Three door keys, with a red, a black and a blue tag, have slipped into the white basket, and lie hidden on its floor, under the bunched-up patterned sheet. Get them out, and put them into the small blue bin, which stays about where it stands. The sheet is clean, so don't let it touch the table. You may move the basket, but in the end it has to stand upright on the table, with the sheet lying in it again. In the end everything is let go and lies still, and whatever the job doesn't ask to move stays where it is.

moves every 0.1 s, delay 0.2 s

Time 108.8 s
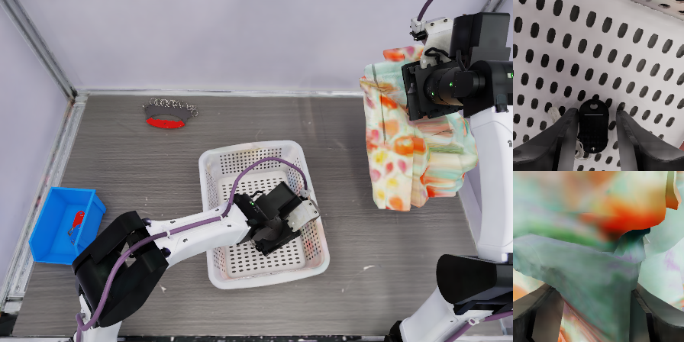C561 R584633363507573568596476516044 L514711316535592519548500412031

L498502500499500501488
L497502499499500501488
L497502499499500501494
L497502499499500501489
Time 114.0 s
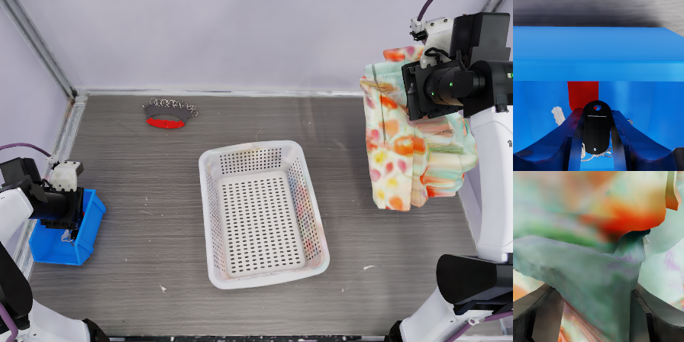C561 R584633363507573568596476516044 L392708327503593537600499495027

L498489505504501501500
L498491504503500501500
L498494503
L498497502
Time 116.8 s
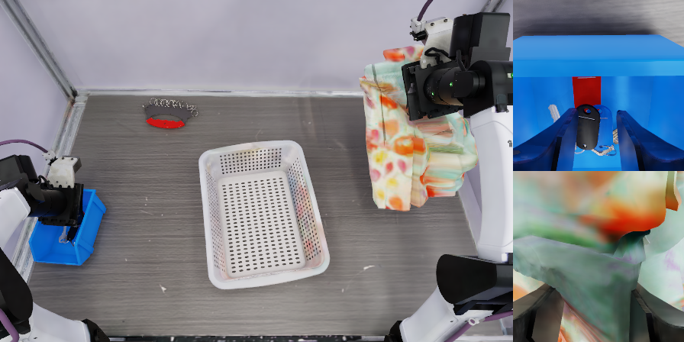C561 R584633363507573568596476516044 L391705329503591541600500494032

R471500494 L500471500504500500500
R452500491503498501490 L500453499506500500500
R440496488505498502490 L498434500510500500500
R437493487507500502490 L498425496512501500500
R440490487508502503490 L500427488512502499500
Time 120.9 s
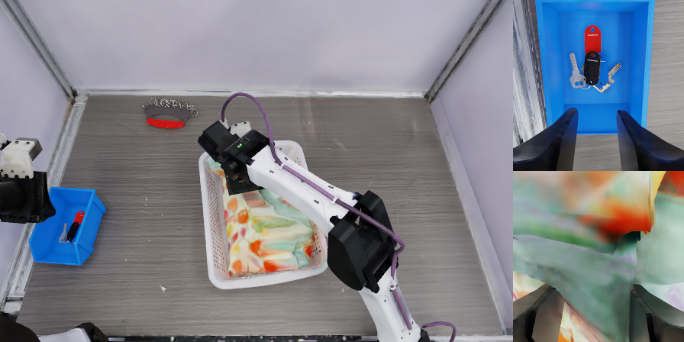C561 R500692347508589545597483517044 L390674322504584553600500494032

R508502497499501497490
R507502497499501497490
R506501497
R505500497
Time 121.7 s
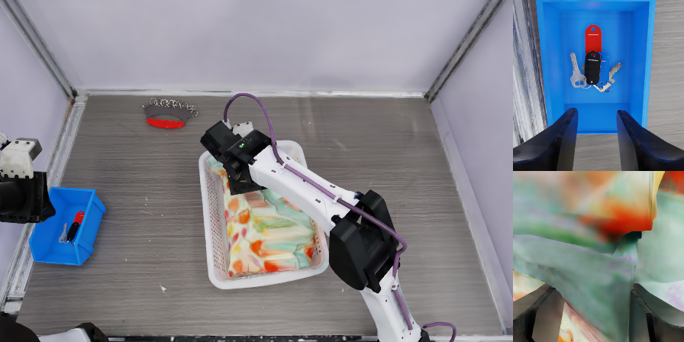C561 R502693347508589544597483516044 L390674322504585553600500494032

R503500497
R502500498
R501500498
hold
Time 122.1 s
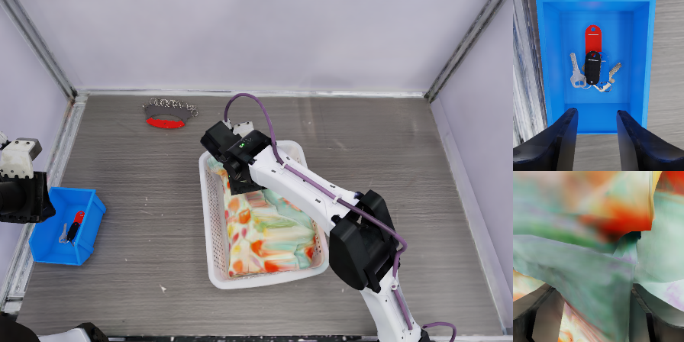C561 R502693347509589545597482516044 L390674322504585553600500494032

hold
hold
hold
hold
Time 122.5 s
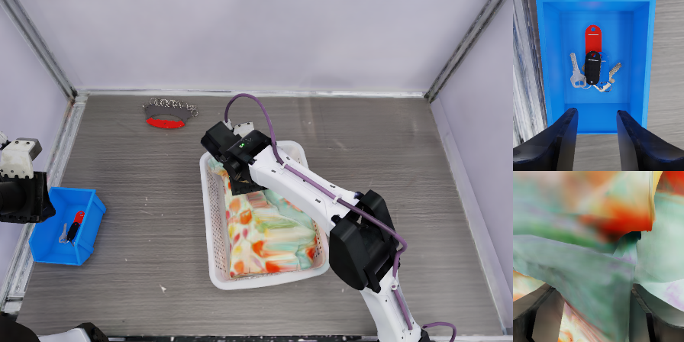C561 R503693346510589544597481516044 L390674322504585553600500494032

R494503500499500502490
R490507500499500504490
R485510500499500505490
R481513500499500507490
R483513499498499506490
R483512499499499506490
R484512500499499505490
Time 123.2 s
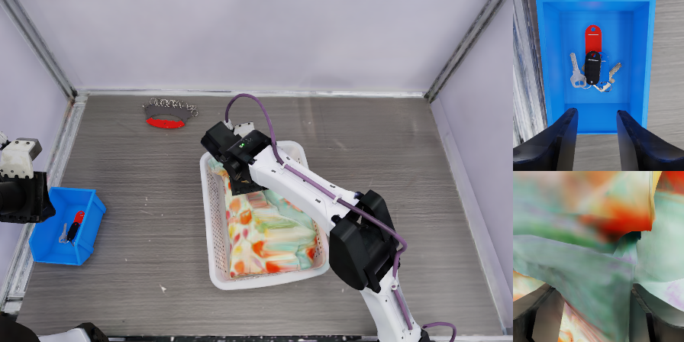C561 R503693346510589544597481515044 L390674322504585553600500494032

R484512500499499505490
R484512500499499505490
R484512500499499505490
R486512500499499504490
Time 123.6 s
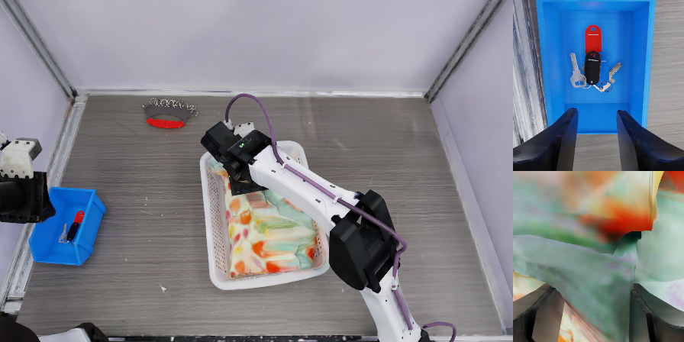C561 R502693346510589544597482515044 L390674322504585553600500494032

R488511501499499503490
R490510501
R492506500
R494503500
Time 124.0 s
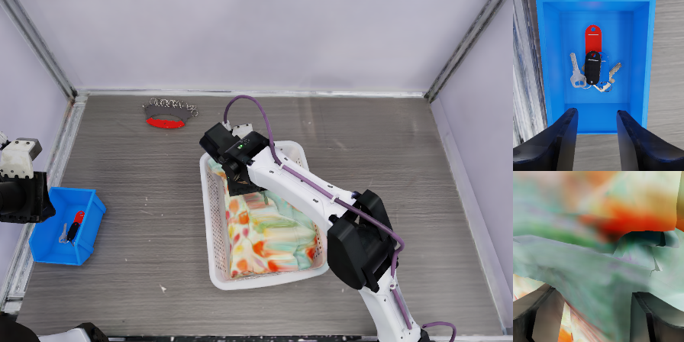C561 R501695346508590543598484515044 L390674322504585553600500494032

R494503500
R495503499
R496503499
R497502499
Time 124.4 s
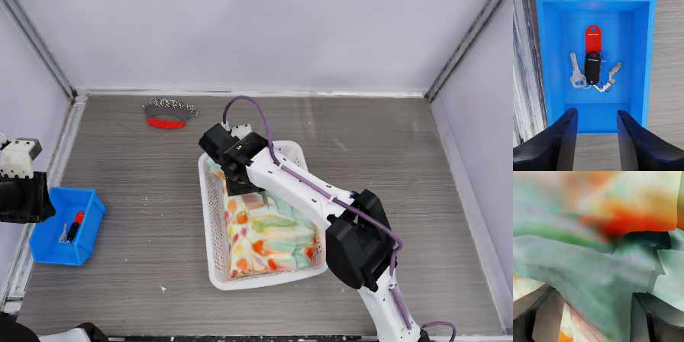C561 R500695347507590544598485515044 L390674322504585553600500494032

R498502499
R499502499
R499502499
hold
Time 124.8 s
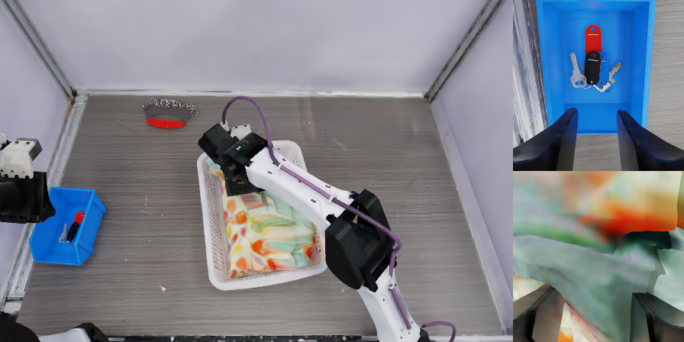C561 R499695347507590544598485515044 L390674322504585553600500494032

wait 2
R500501499500500500524
R500501499500500500524
R500501499499500500523
R503498500
R505497501
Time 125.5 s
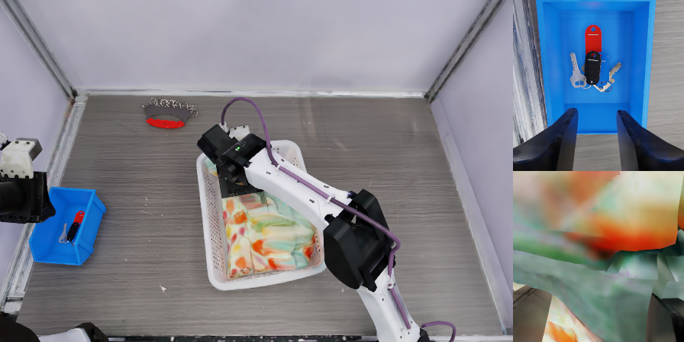C561 R498696346505590543598487516064 L390674322504585553600500494032

R505496501
R505496501
R505483498502500499500
R506469494503500499500
R506452489504500499500
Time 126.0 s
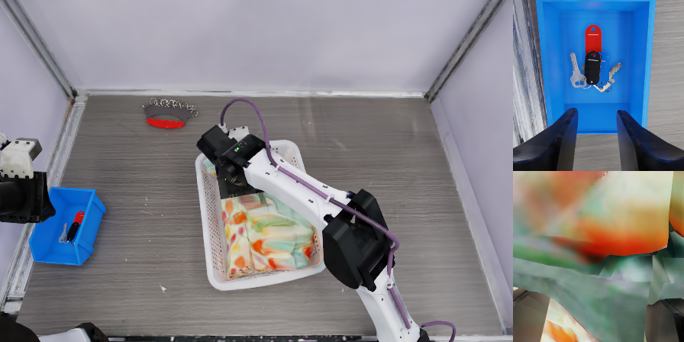C561 R498697346505590543598487516065 L390674322504585553600500494032

R506435484506499499500
R514422483508499499500
R524416486510499500500
R549421495511501500500
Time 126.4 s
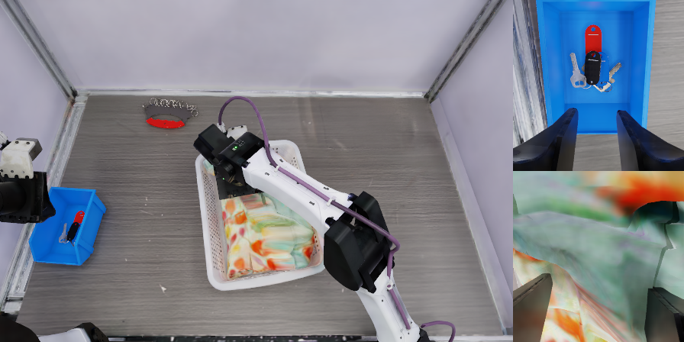C561 R497692343505590542598486517066 L390674322504585553600500494032

R570429503511502500500
R586443507510502499500
R592453514509501499500
R586459516510499500500
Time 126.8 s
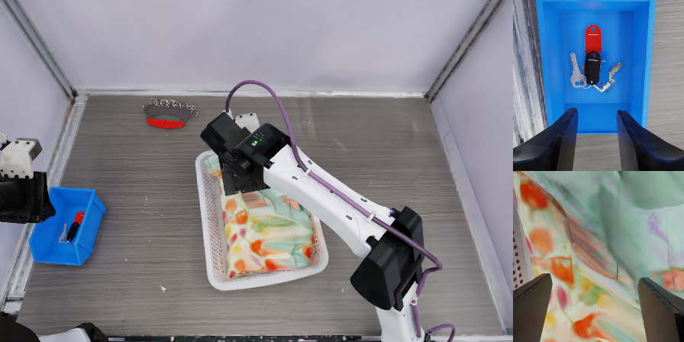C561 R505673339501588548598490517066 L390674322504585553600500494032

R578463514509497501500
R564468511509496501500
R553470509508495501500
R533478506507495500500
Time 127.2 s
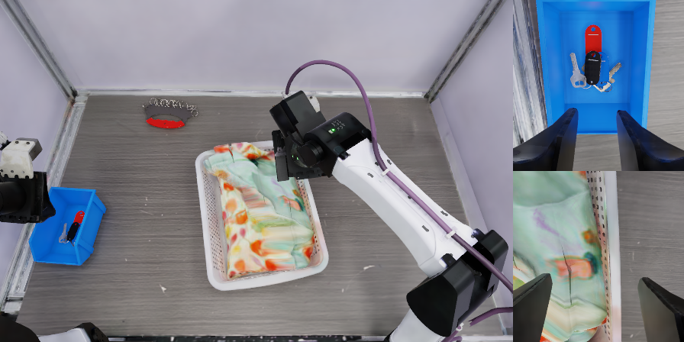C561 R531663343502586552599491512066 L390674322504585553600500494032

R518485503505495499500
R509490501504496498500
R508491500504497498500
R509491500504498498500
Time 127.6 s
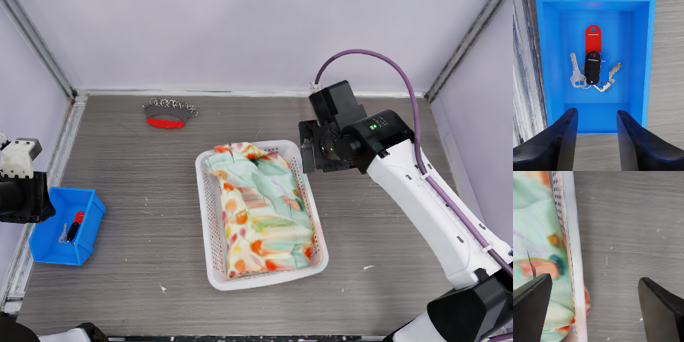C561 R540659345499584555599492514066 L390674322504585553600500494032

R509491500504499498500
R508489501504499499500
R506490501503500499500
R505494502
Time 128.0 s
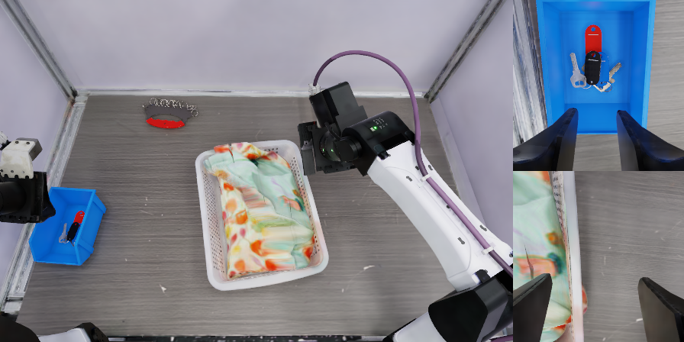C561 R540659344498583555598491517066 L390674322504585553600500494032

R504499502
R503500502
R502500501
hold
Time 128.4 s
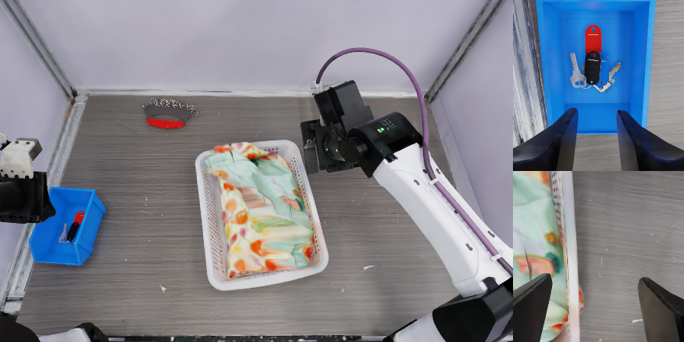C561 R541657344498582557598491517066 L390674322504585553600500494032

hold
hold
hold
hold
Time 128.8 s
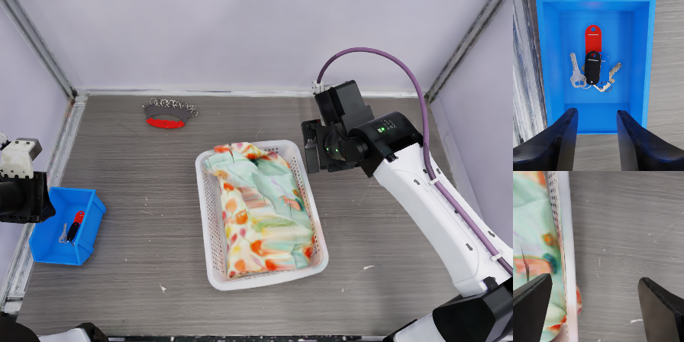C561 R542657345499582557598490517066 L390674322504585553600500494032

hold
hold
R499502500
R500503499
R499503500
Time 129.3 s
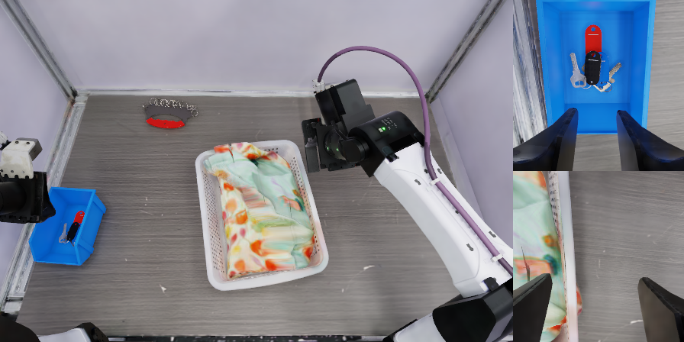C561 R542656345498582558598490516066 L390674322504585553600500494032

R500502500
R500502500
hold
hold
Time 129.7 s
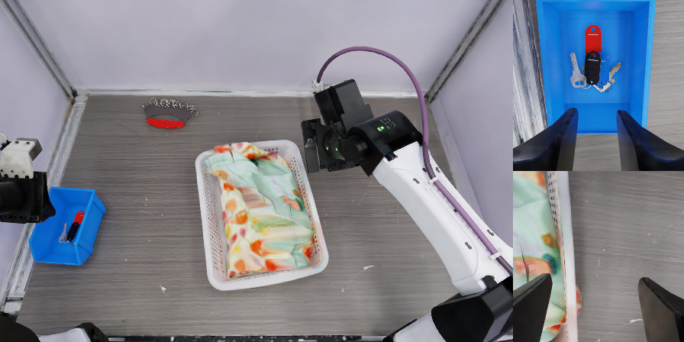C561 R542657345499582557598490516066 L390674322504585553600500494032

hold
hold
hold
hold
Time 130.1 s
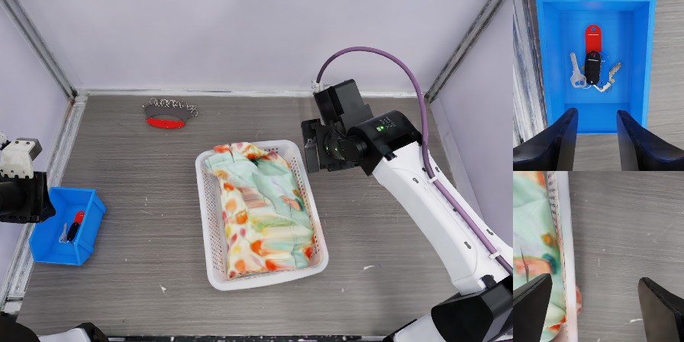C561 R542657345499582557598490516066 L390674322504585553600500494032

done
